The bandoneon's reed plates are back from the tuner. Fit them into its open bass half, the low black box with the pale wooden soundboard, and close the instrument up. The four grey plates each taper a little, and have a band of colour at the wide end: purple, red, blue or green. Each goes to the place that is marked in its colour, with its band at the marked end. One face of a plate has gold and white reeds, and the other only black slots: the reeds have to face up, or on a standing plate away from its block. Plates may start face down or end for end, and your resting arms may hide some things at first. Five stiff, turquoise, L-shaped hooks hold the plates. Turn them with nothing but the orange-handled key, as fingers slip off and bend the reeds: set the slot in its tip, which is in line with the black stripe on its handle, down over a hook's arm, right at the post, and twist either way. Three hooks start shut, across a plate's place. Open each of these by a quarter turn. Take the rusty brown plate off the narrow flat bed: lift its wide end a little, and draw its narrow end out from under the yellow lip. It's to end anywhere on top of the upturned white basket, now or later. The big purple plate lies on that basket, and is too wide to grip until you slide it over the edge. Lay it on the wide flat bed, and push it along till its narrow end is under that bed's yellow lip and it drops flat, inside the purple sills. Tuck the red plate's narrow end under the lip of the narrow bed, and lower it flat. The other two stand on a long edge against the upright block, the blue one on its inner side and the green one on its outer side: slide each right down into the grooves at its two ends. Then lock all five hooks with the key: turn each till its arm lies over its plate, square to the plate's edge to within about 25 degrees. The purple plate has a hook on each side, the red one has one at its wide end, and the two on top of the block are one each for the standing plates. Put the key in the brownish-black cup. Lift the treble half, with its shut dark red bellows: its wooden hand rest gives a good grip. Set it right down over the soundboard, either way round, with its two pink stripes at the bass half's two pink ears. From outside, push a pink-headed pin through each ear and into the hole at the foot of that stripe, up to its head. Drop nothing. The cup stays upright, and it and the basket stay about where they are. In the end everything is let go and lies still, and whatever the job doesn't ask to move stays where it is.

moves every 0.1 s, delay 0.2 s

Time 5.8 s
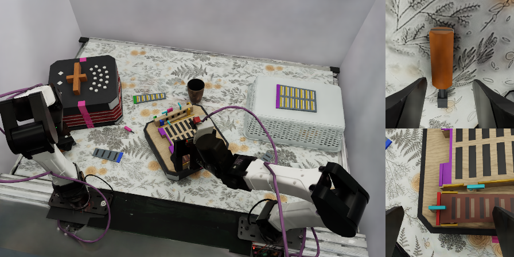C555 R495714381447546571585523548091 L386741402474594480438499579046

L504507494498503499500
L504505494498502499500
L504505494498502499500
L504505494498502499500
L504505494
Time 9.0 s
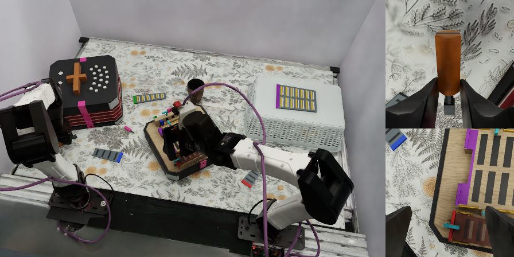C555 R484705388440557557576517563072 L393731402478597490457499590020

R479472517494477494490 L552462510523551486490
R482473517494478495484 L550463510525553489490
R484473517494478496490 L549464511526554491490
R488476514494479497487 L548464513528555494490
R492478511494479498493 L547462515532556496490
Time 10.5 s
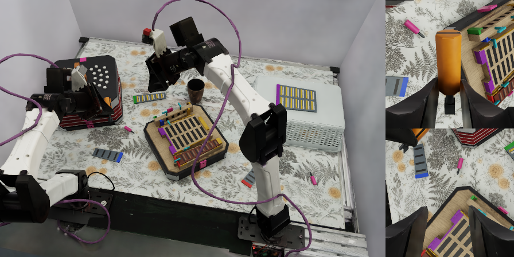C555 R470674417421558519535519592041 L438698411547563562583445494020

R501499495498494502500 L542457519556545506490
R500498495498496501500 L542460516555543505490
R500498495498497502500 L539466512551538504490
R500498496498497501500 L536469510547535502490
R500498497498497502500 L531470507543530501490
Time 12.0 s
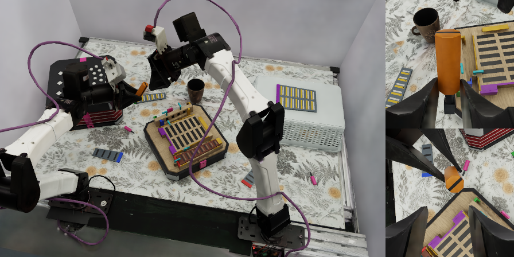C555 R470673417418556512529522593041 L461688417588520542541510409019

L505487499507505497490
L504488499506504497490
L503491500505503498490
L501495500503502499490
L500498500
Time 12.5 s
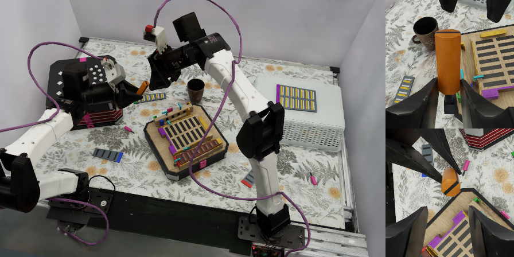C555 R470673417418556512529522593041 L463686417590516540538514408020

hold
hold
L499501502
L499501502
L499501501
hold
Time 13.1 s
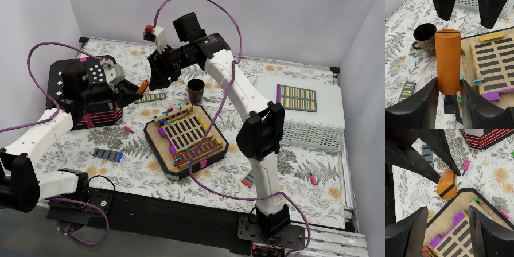C555 R470673417418556512529522593041 L463685417591515538536515408020

hold
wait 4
R496502500501501499500
R492505499
R487508500 L499499501
R485507502502502500500 L499498501
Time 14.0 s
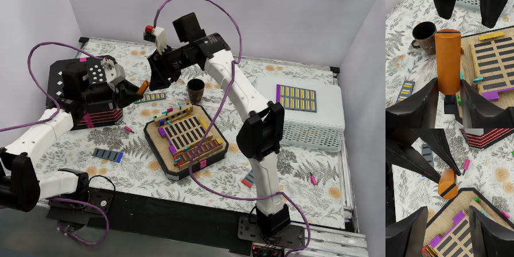C555 R470674417419557512529522593041 L463686417591515538536515408020

R482504501503501501500 L500498501
R482502501 L500498500
R484500502 L500498500
R485500503 L500498500
R485501503 L500498500
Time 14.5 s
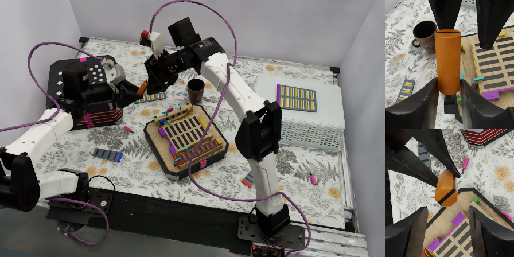C555 R467678417420558513531521593041 L463686417591516539537515408020

R486500502
R487499501
R488498500
R489497500
R490496500
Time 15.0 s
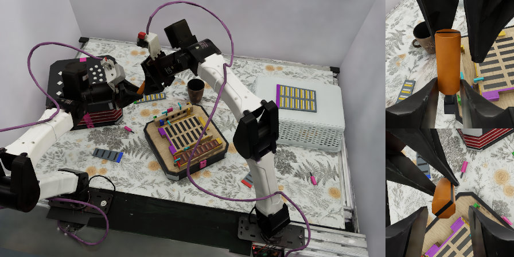C555 R465680418420558514531521593041 L463686417591515539537515408020

R491495500
R491495500
R492495500
R492495500
R495495500
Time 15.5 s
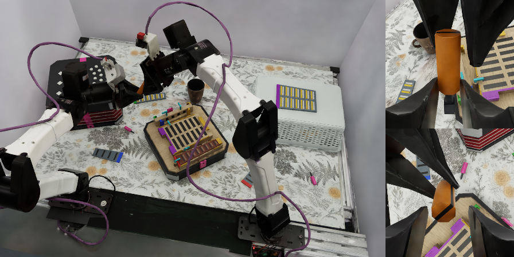C555 R464680418420558514531521593041 L463686417591515539537515408020

R497495501
R500495502
R500496501
R501496501
R501496500
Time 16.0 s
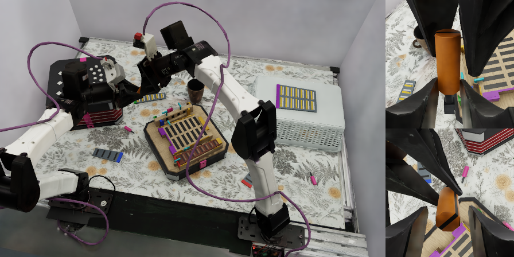C555 R462680418419557514531520593041 L463685417591515539537515408020

R501497500
hold
R501500500500500500460
R501499500500500500460
R501500500500500500473
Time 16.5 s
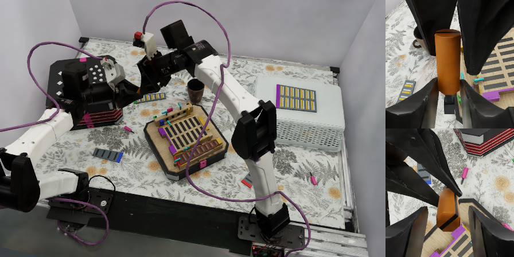C555 R462679418419557515531520593027 L463685417591515539537515408020

R501499499500500500481
R501500499499500500481
R501500499500500500481
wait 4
L500500500500500500515
L500500500500500500515
L500500500500500500514
hold
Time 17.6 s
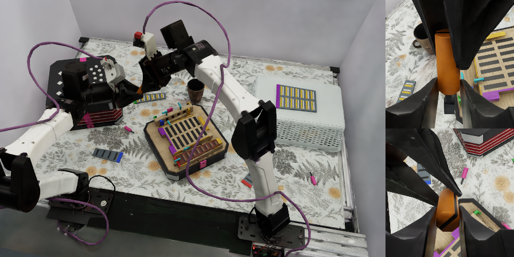C555 R462679418419557515531520593019 L463685417591515539537515408033

hold
R500497500
R500496500
R500496500
R500496500
R500496500 L494499498
R500496500 L487499497
R503500501502500497490 L475499491496497500500
R507505502503501495490 L466502485492496500500
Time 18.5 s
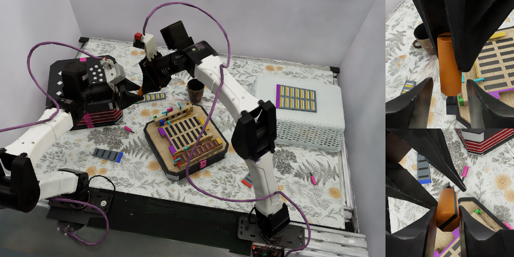C555 R462680418419558514531520593020 L462685417591515539537516408033

R521521503506501483490 L460506483482484500500
R535537503509500472490 L460511484473474498500
R543545498509499467490 L462508488470465495500
R544546494507497466490 L460505495470458492500
R536541489503496471490 L454498508474452487500
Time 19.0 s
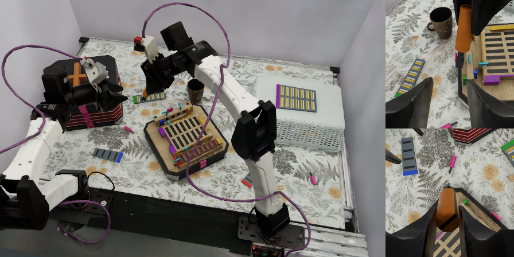C555 R470687420432570521534505594020 L447681412579519559560502420033

R529533486501495476490 L448492519479448484500
R522529488499495481490 L444494533483447480500
R518530489498496483490 L443494543487448478500
R513531492496497486490 L446503551489453479500
R508535494494498488490 L449507555491457480500
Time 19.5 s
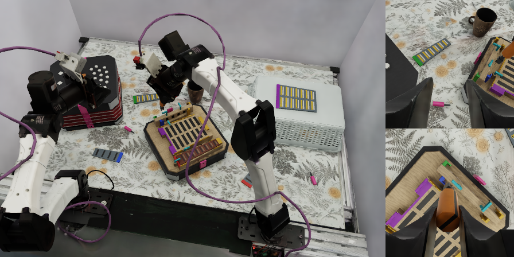C555 R478696419448582522531494595020 L431676419541521589590476464033

R505534494493498490490 L455508552494464483500
R504537495492498491490 L460506547497468485500
R503535494492498491490 L467505538499475489500
R503531493492499492490 L474504531500480492500
R504527493493499493490 L478501525502484494500
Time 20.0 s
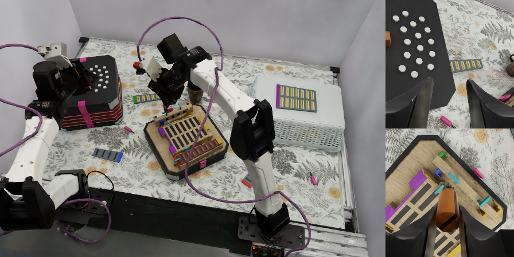C555 R478699419450584522529493595020 L419682434512529595591459501033

R503524493494499493490 L481498521502487495500
R503523493494499494490 L485495515503490496500
R503523493494499494490 L488494510503493498500
R503522493494499494490 L491494507503495499500
R503517494495499495490 L493495506503496500500
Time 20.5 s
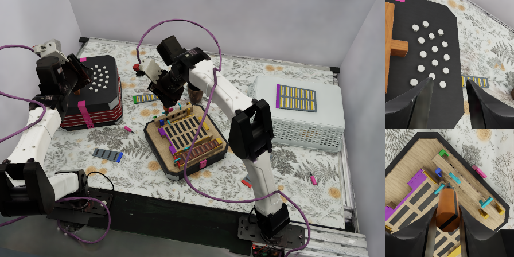C555 R478701419452586520529494596020 L415684440503530595588454511033

R503510496497499497490 L493496505502496500500
R502502498 L494496505502496500500
R501497500 L495498504501497500500
R500496501 L496498503
R500496501 L498499502
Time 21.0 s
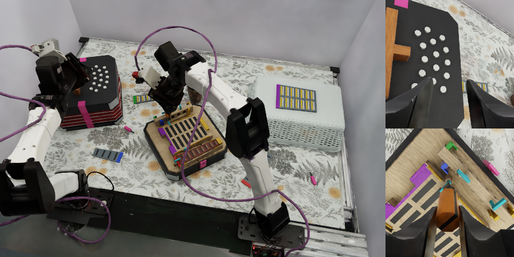C555 R479707417457589515527497596020 L414683441501528596588454513033

R500496501
R500496501
R500496501
R500496500
R500496500
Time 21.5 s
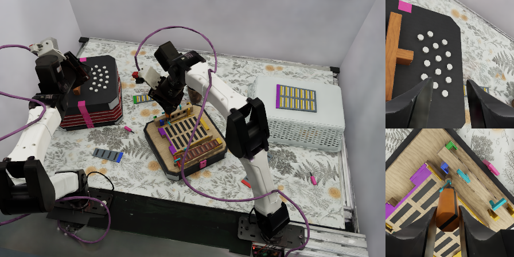C555 R479707417457589515527497596020 L413682442499527596587454514033

R500497501
R499496501
R499496501
R499496501
R499496501
R499496501
R499496501
R499496501
R499496501
R499496501
R499496501
R499496501
R499497501
R499498501
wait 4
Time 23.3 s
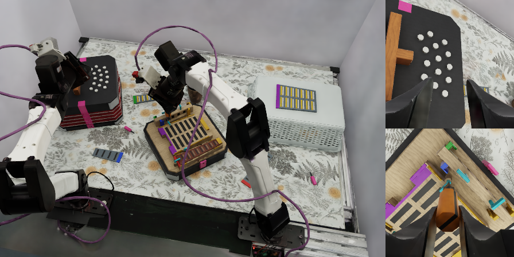C555 R479706417456588516527497596020 L413682442499527596587454514033

R501500501
R502501502499501500490
R501503502
R499505501498501501490
R499507501
R499509501
R500510501
R501511500497501499490
R502510499497501499490
R502510499497501499490
R502510499497501499490
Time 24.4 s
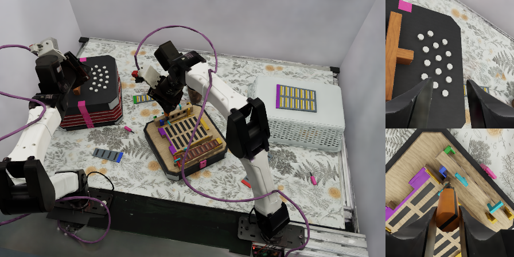C555 R478706418455588516527496596020 L413683442499528596587454514033

R502510499497501499490
R502509499497501499490
R502509499497501499490
R502508500497501499490
R502507500
R501507499
R500507499
R500507499
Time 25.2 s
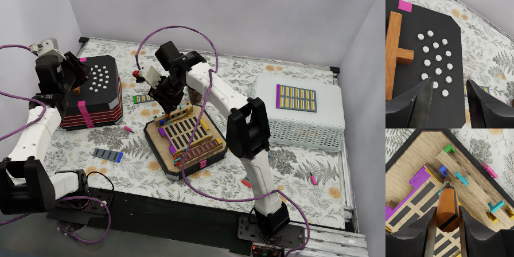C555 R479706418455588516528497596020 L413683442499528596587454514033

R500506499
R500504499
hold
R501498499
R500497499
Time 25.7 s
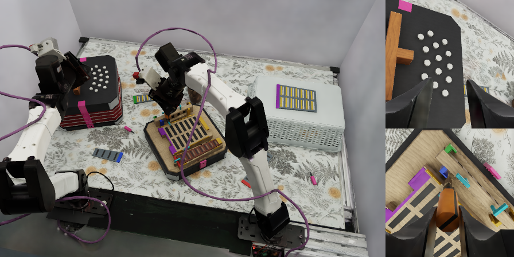C555 R479709418456589514528499596020 L413683442499528596587454514033

R500497499
R500497499
R500497500
R500497501
R500497501
R500497501
R500498501
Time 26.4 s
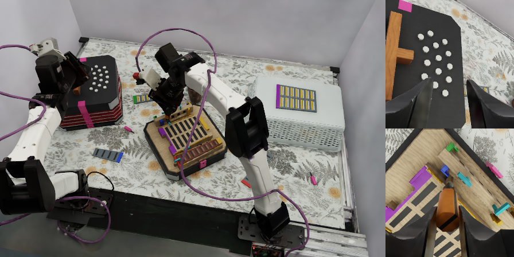C555 R479709418456589513528500596020 L413683442499528596587454514033

R500498501
R500498501
R500499501
R500500501
R500502500
R501504500
R500505499502505500490
R499506498502509501490
R499503498503518502490
R500503498503526502490
R500503499502536502490
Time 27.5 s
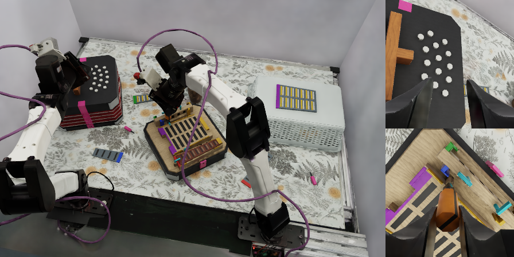C555 R479709417456588516534499594020 L413683442499528596587454514033

R501503500502544503490
R501502500501550504490
R502502500501554505490
R502502500501558506490
R503502499501561508490
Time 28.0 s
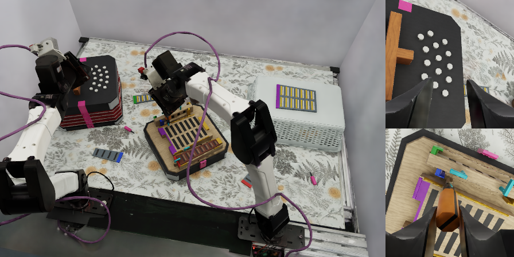C555 R480709417467587537572498569020 L413683442499528596587454514033

R504503499501562509490
R504503498501562510490
R503502498501557509490
R502502498500553508490
R502502497500545507490
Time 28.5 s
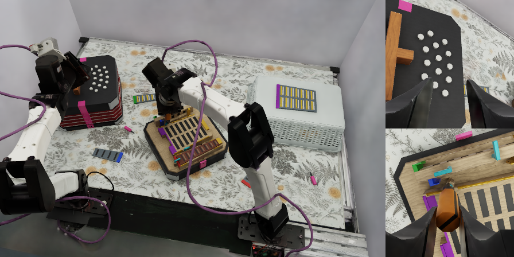C555 R481709417494585553600505503020 L413683442499528596587454514033

R502502497501538506490
R501502497501528505490
R500501497501519503490
R500496497502512502490
R499491497503507502490
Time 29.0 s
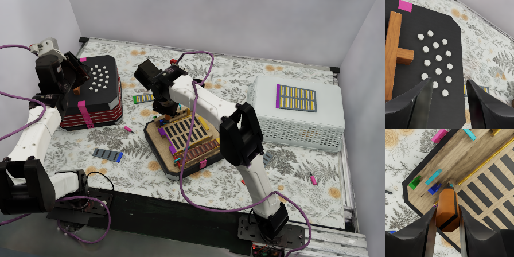C555 R482709417509585551594511466020 L413683442499528596587454514033

R499482497504504502490
R499473497504502501490
R501463488503501500490
R503460479501500499490
R507468461499498496490
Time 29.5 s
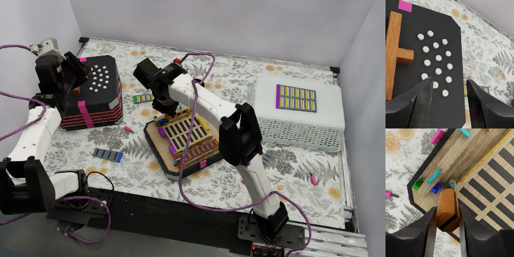C555 R480704417507584553592515463020 L413683442499528596587454514033

R508471446498496495490
R511475435498494495490
R516479429498494496490
R521492437498495495490
R523503448499497495490
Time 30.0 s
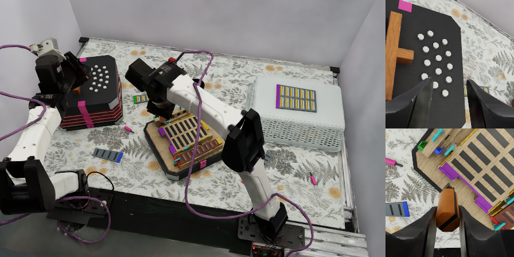C555 R479695399504586551595513470020 L413683442499528596587454514033

R521513461499498495490
R519518469500499495490
R513515477501499497490
R510513482503499499490
R506513489503500498490
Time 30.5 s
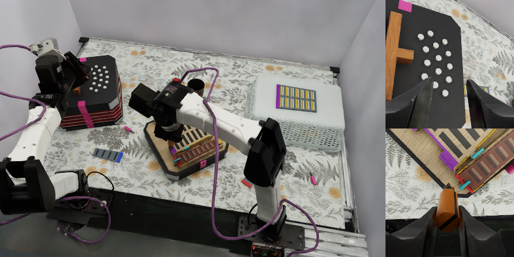C555 R487699381508589546597505475020 L413683442499528596587454514033

R505515494502500497490
R502514499502501497490
R502515501502501496490
R503513501502501496490
R503511501502501496490
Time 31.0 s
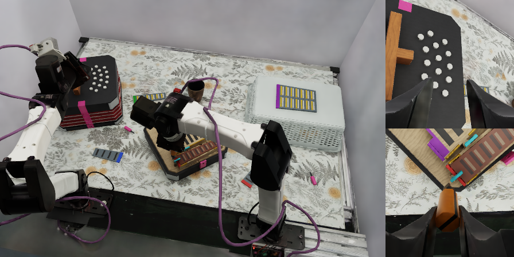C555 R487703378508589545597504475020 L413683442499528596587454514033

R504510501501500495490
R504510501501500495490
R504510501501500495490
R504510501501500495490
R504509501502500495490
R504506501502500496490
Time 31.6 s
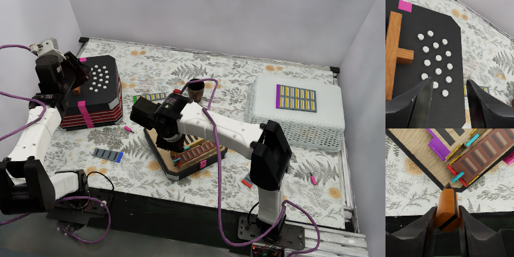C555 R487704378508589545597504475020 L413683442499528596587454514033

R503503501
R501500502
hold
hold
hold
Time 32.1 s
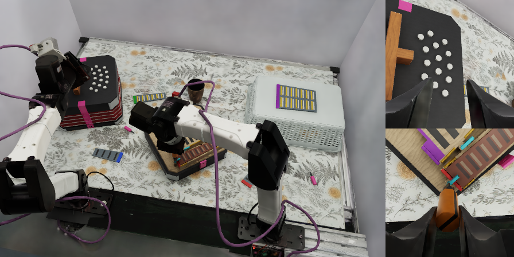C555 R488706378512588547597500475020 L413683442499528596587454514033

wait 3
R500501500
R501503501499501500490
R502505502
R501508502498502499490
R501509501498502498490
R500509501
R500507501
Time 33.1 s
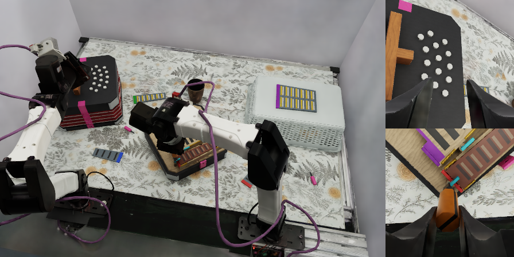C555 R488707378513588546597499475020 L413683442499528596587454514033

R501504501
R501502501
R502502501
R502502501
R502502501
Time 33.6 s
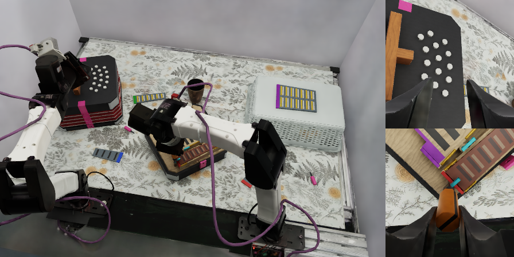C555 R488709378514588546597498474020 L413683442499528596587454514033

R501502500
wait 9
R500501500
R501502500
R501504500500498500490
R500505500500497501490
R499503500500489501490
R499503501500482501490
R498503501500471500490
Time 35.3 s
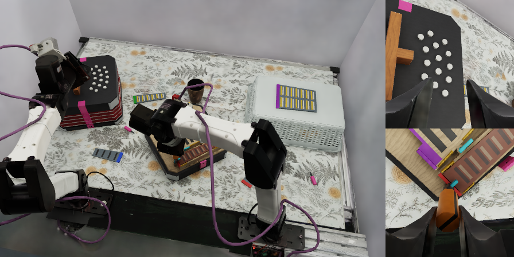C555 R489709379513588546597499475020 L413683442499528596587454514033

R497503502499464499490
R496503501500455498490
R495502501500449498490
R495502500500444498490
R494502500500442497490
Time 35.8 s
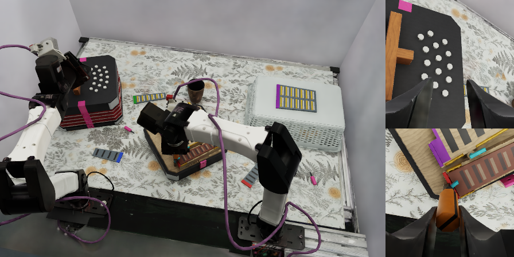C555 R488709379491588547598501518020 L413683442499528596587454514033

R494502499501439497490
R494502497502436497490
R495502496502437498490
R495502495503438498490
R496502495503444498490
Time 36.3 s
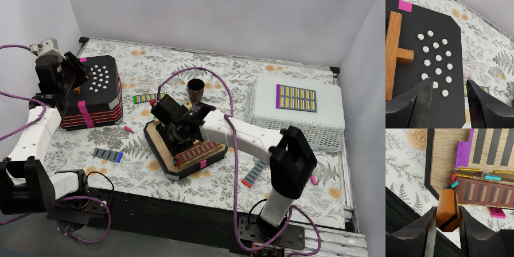C555 R487709380465588531568501573020 L413683442499528596587454514033

R497502495503448499490
R498502495503458499490
R499502496502466499490
R499500497502477499490
R500498497502484499490
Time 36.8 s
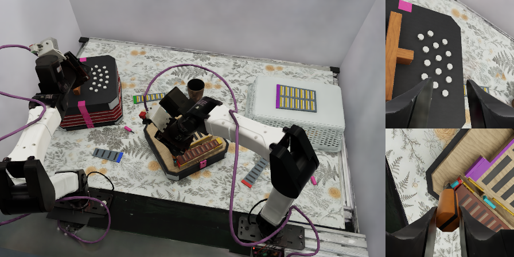C555 R486709379454588514529500596020 L413683442499528596587454514033

R501491498503490500490
R501484498503493501490
R503475505503494501490
R504466511502494500490
R501455531504497502490
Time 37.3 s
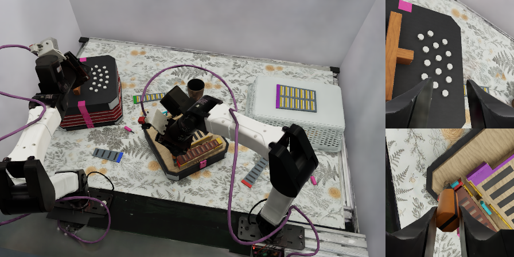C555 R486708379453588510518499598020 L413683442499528596587454514033

R497450550507500505490
R496459561507500506490
R496467565507500506490
R501478565506500506490
R504483565506500506490
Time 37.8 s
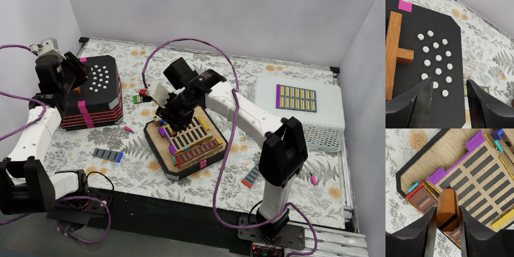C555 R486696399451585519524492597020 L413683442499528596587454514033

R506490556506499506490
R506494548506498505490
R503496536506496505490
R499494531506495506490
R494496523505494506490
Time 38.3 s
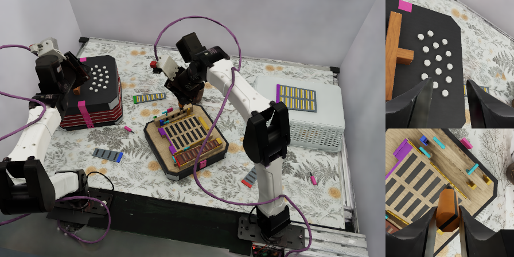C555 R493698423453584526532489594020 L413683442499528596587454514033

R491498520504494506490
R487498514504494505490
R485497510504494505490
R485490508505495506490
R486485507506495506490
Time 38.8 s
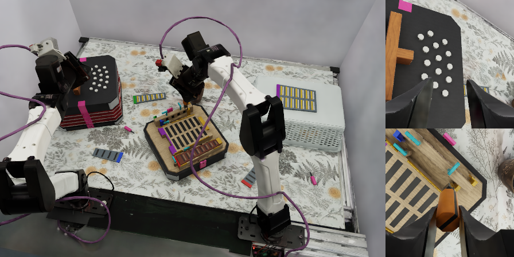C555 R495704428454586523531491595020 L413683442499528596587454514033

R486484506506495506490
R486484506506495506490
R486484505506495506490
R486484505505495506490
R487485505505496506490
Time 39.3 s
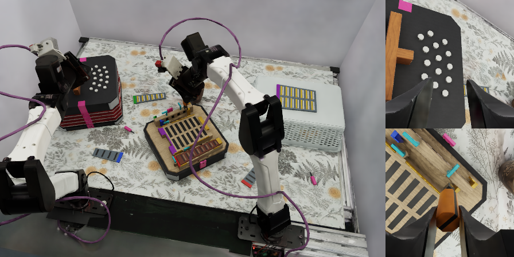C555 R494704428453585524531491595020 L413683442499528596587454514033

R490487504504497505490
R494494502502498503490
R498497499
R500498499
hold
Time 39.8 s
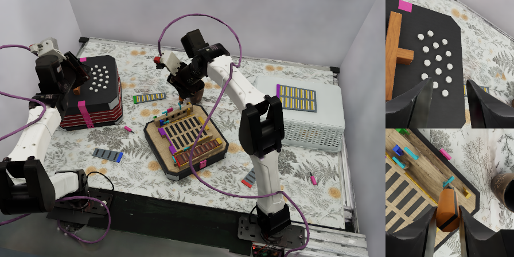C555 R491700430448582525528489595020 L413683442499528596587454514033

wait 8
R500501498
R500501497
R500503497
R499504497499499499490
R499506497
R499508497
R499509497498500498490
R499511498498500498490
R499512498498499498490
R499512498498499498490
R499513498498499498490
R499512498498500498490
R499512498498500498490
R499512498497500498490
R499512498498500498490
R499512498498499498490
R499511498498500498490
R500509499
R501506500
R501503501
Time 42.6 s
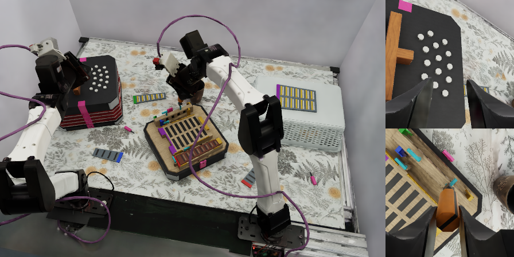C555 R490702429448582523527490596020 L413682442499528596587454514033

R501500501
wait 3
R500500501
hold
R499502501
R499503502
